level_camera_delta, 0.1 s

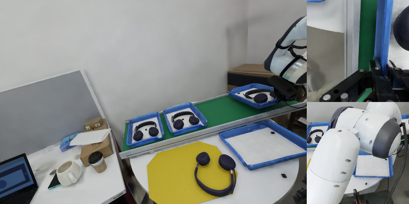R 628 483 720, -7 89 45, -13 -46 88, 10. Camera 599, -10 40 91, 97 24 0

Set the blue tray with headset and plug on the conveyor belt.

R506516513502503499490
